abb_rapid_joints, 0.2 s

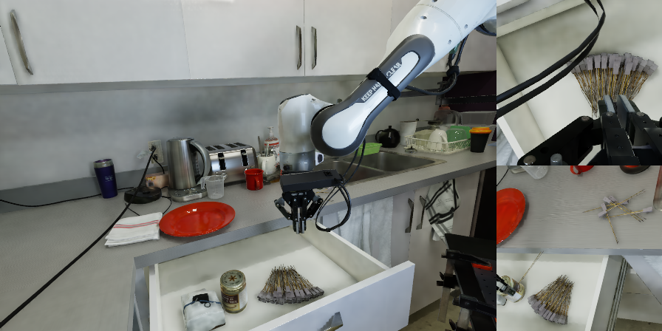R joints 12 17 2 -118 -1 134 72, 567 143 52, -2 0 -100, 84 55 -2, 10. Camera 368 707 383, 51 -83 -24, -86 -51 -7
MoveAbsJ [12.3,16.8,1.8,-118.2,-1.1,134.2,72.1], vmax, fine, tool0;
g_MoveTo 10.4;

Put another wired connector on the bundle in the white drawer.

MoveAbsJ [13.4,25.7,2.0,-120.5,-2.4,146.5,72.0], vmax, fine, tool0;
g_MoveTo 0.1;
